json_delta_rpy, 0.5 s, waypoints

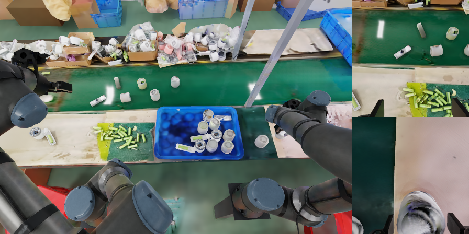R 327 -611 49, 0 0 -100, 1 -100 0, 71. L 370 413 426, 48 1 -88, 2 -100 0, 87. Camera -98 -22 975, 51 -1 -86, -5 -100 -2

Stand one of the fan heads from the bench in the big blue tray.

{"right": {"position": {"x": 0.1, "y": 0.8, "z": -4.0}}}
